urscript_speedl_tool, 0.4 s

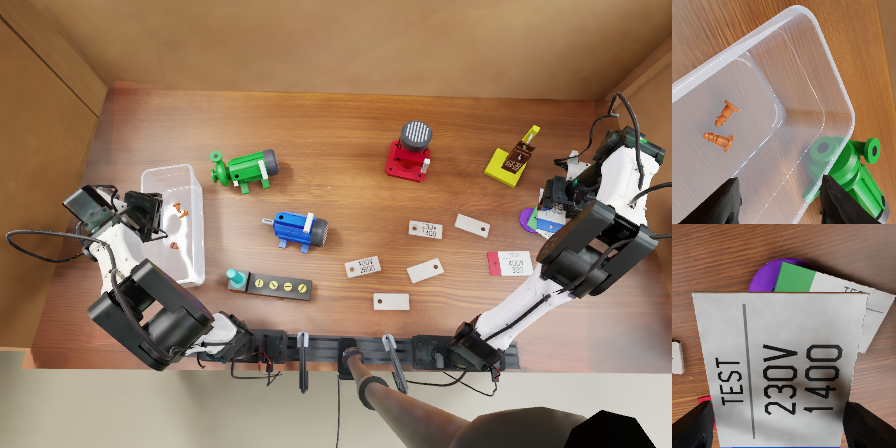R 513 805 344, -1 100 -1, 96 1 -28, 63. L -433 787 356, -4 73 69, 35 -63 69, 37. Camera 930, -1 93 36, 100 1 0

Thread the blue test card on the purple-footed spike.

speedl(in_tool([0.086, 0.020, 0.025, 0.00, 0.00, 0.31]), a=5) # right
rq_move(98) # right
speedl(in_tool([0.000, 0.000, 0.000, 0.00, 0.00, 0.00]), a=5) # left
rq_move(152) # left
